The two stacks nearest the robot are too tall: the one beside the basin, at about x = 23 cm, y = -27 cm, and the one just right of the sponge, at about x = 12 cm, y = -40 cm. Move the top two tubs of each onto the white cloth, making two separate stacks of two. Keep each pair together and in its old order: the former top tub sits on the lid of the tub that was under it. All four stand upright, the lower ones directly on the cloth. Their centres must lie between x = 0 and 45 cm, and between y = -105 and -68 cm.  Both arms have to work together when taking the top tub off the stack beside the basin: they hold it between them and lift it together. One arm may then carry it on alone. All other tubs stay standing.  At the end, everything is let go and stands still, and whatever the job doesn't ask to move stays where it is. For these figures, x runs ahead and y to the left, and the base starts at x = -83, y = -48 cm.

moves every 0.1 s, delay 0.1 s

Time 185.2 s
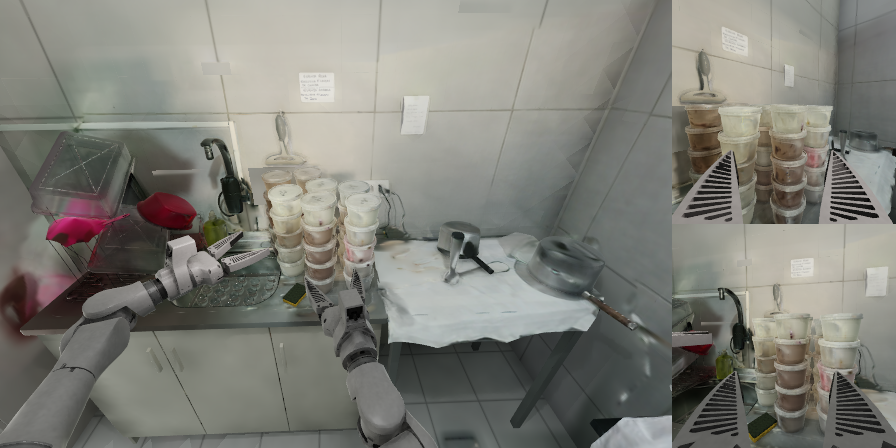C530 R493616390475500597597500525119e543600227 L440606412565500576576500435119e404585268 E500530

B521504501
B522503501
B522503501
B522503501
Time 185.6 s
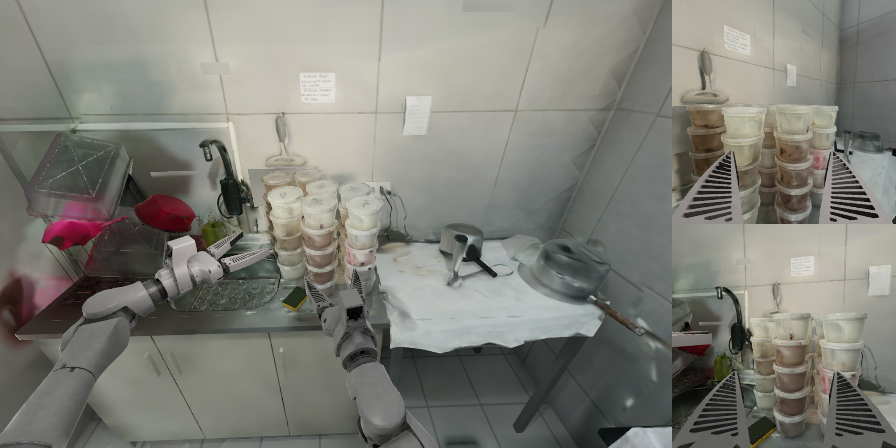C530 R497619390477500597597500523119e544602226 L444609413567500574574500433119e405588269 E500530

B522504501
B522504501
B522504500
B522504501
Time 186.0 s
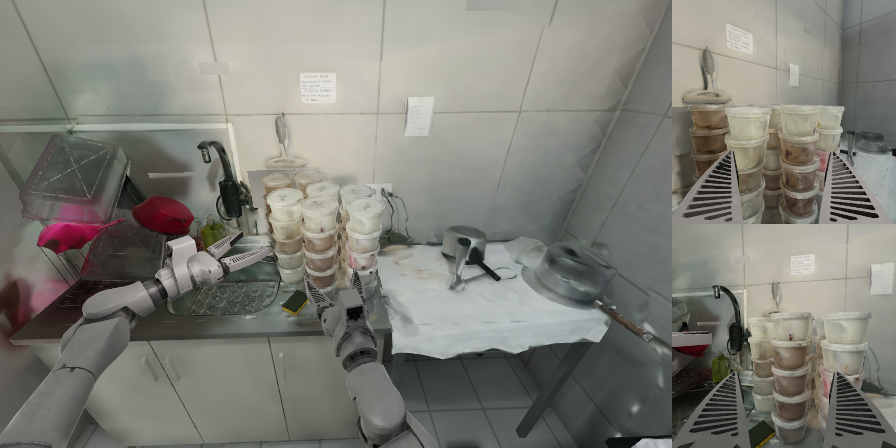C529 R500613388476500597597500524119e548597224 L447603411567500575575500433119e409582267 E500530

B521503501
B521503501
B521503501
B522503500
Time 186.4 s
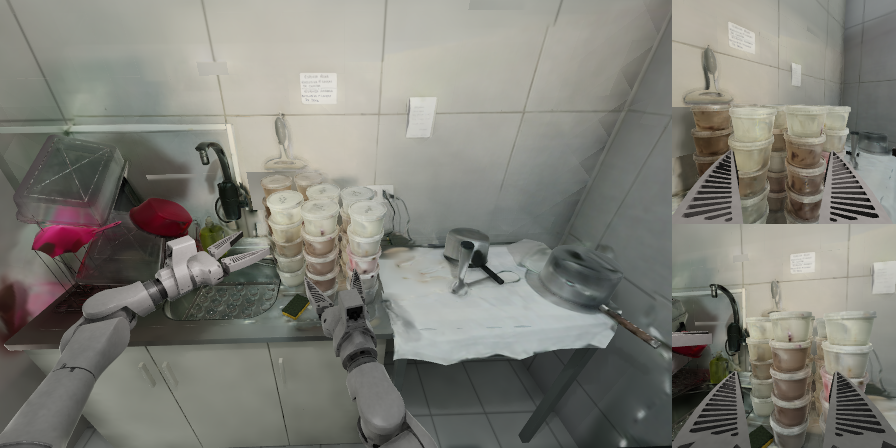C530 R495618394476500597597500524119e543602231 L442608417566500575575500434119e404587273 E500530

B522504500
B522504501
B522504501
B522504501
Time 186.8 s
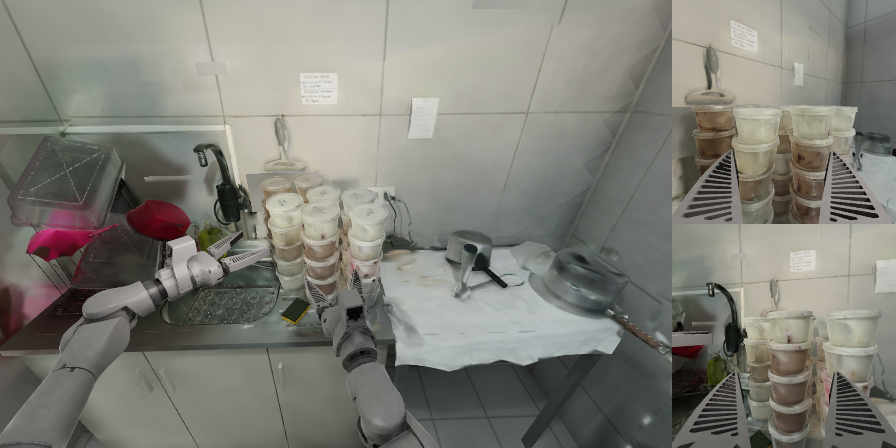C529 R493614388474500597597500526119e544598226 L439604410565500576576500435119e404583265 E500530

B522503501
B522503501
B522503501
B521503501
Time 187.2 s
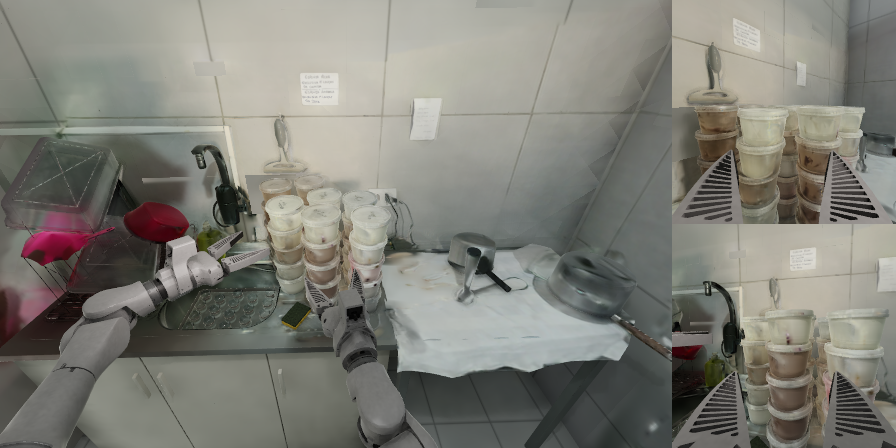C530 R495616388476500597597500524119e544600225 L442606411566500575575500434119e405585267 E500530

B521504500
B521504500
B522504501
B522504501
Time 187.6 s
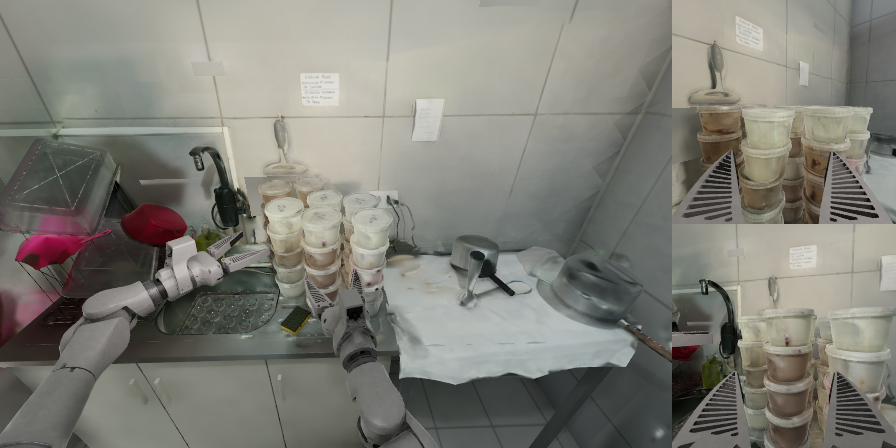C529 R494616390477500597597500523119e541599227 L441606414567500574574500433119e402585270 E500530

B522503501
B522503501
B522503501
B522504501
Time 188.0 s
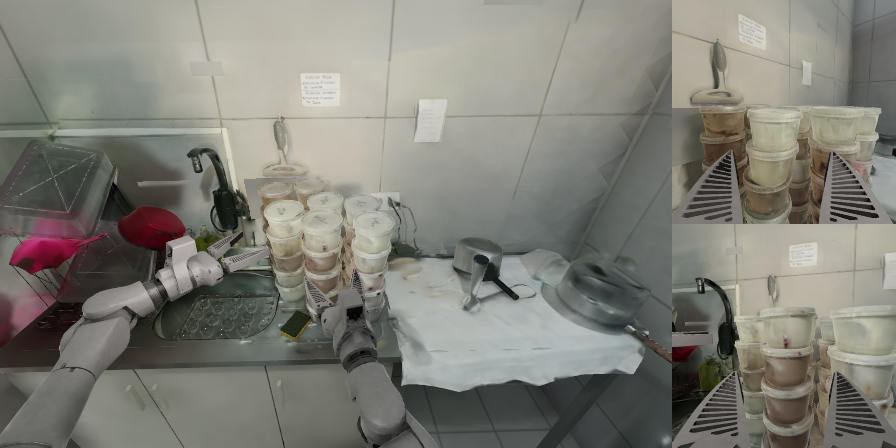C531 R493619389476500597597500524119e541602225 L440609412567500575575500433119e402588268 E500530

B522504501
B522504501
B517503500
B511502500
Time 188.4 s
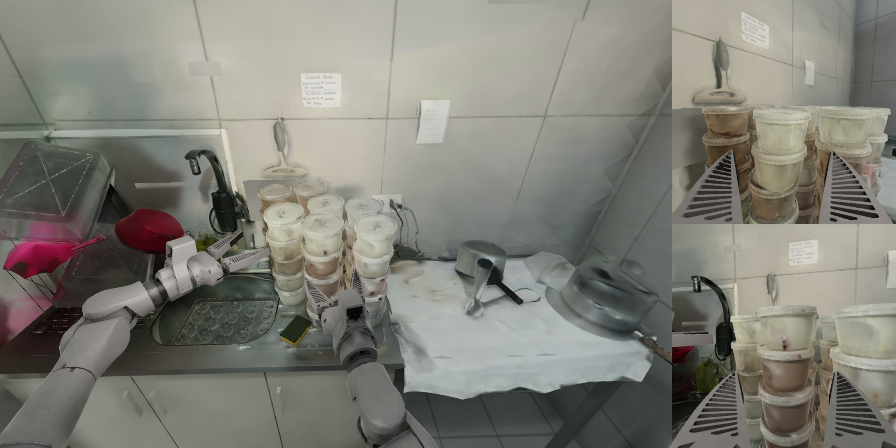C530 R499617389476500597597500524119e547600225 L445606412566500575575500434119e408585267 E500530

B507502500
hold
hold
hold
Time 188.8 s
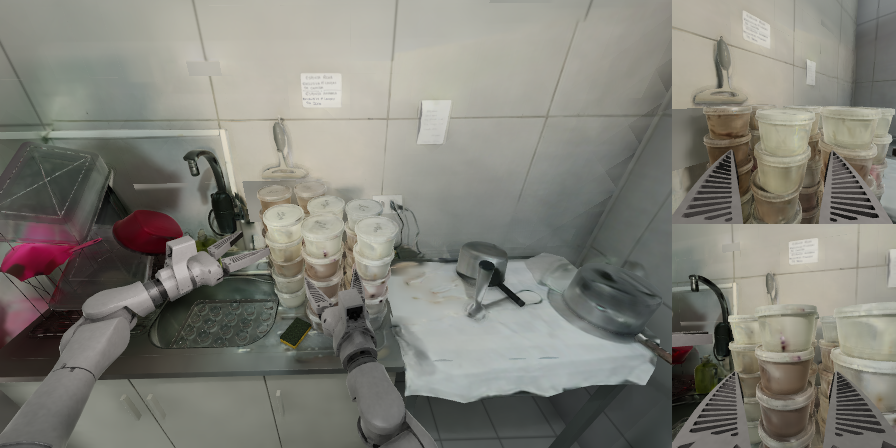C530 R496615390476500597597500524119e544599228 L443605413567500575575500433119e405584269 E500530

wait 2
R498501509501500500500
R495502517
R494502525
R495502529
R495500528
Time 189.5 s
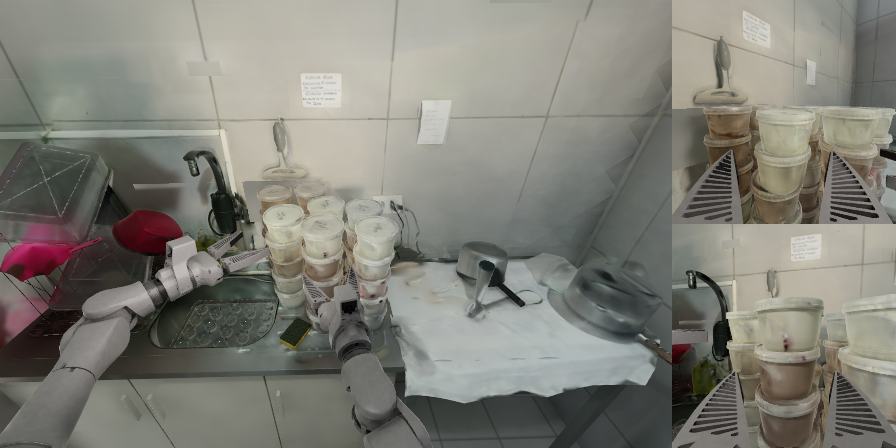C530 R493617398476500597597500524119e543600235 L443605413567500575575500433119e405584269 E500530

R496498527e501503528
R497497523e503503525
R496498519
R496500516
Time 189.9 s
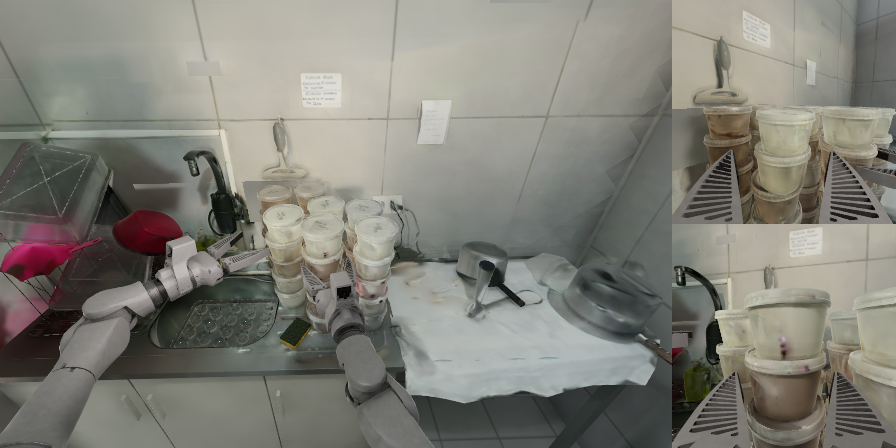C530 R492617407476500597597500524119e542600244 L443605413567500575575500433119e405584269 E500530

R496498515
R499498509501500500482
R502498504501500500482
R503500501500500500494
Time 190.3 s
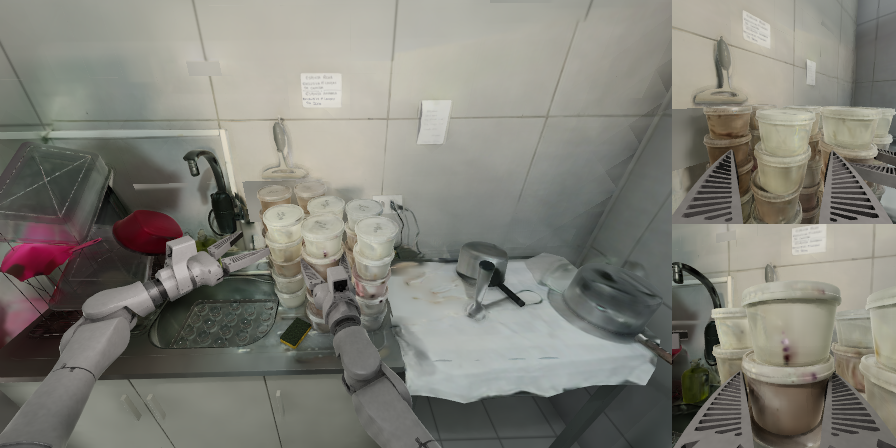C530 R490616410476499597597499524104e541600249 L443605413567500575575500433119e405584269 E500530

hold
R502500501
R502500501
R502500500500501500482
R501500500500501500482
